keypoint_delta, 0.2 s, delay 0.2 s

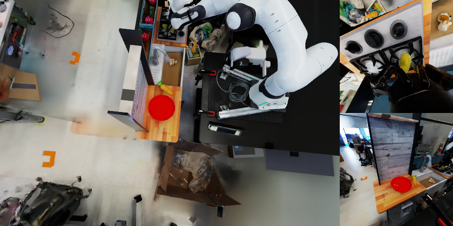R 16 1095 880, -25 96 10, -41 -1 -91, 49. Camera 1144, 2 98 21, 100 -2 0

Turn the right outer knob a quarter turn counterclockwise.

R495496501503499507500501493
